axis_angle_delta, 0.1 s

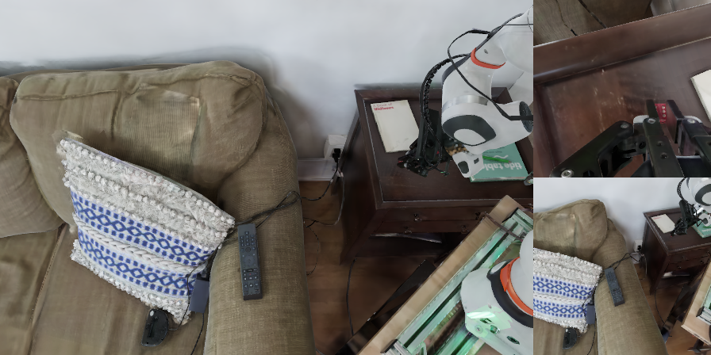R 369 -180 42, 43 20 -88, 57 -82 9, 14. Camera 209 473 965, 36 -31 -88, -65 -76 0

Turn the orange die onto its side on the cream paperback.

position: 1.7 -1.5 0.2; rotation: -0.74 0.65 0.19 13.1; gripper: 0.1
